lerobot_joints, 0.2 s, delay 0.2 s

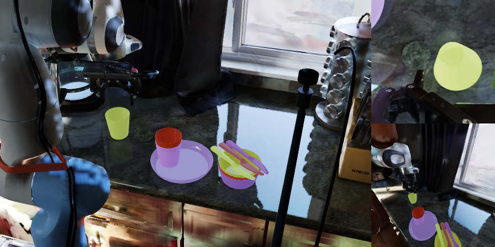R joints 2 -4 8 -135 -1 132 -2, 489 84 131, 1 -2 -100, -20 98 -2, 88. Camera -547 -463 889, 77 25 -59, 30 -95 0
{"j1.pos": 2.1, "j2.pos": -4.1, "j3.pos": 7.9, "j4.pos": -134.8, "j5.pos": -0.8, "j6.pos": 132.1, "j7.pos": -1.7, "grip.pos": 100}

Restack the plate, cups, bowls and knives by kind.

{"j1.pos": 2.4, "j2.pos": -2.1, "j3.pos": 8.3, "j4.pos": -132.8, "j5.pos": 0.2, "j6.pos": 131.6, "j7.pos": -1.6, "grip.pos": 100}
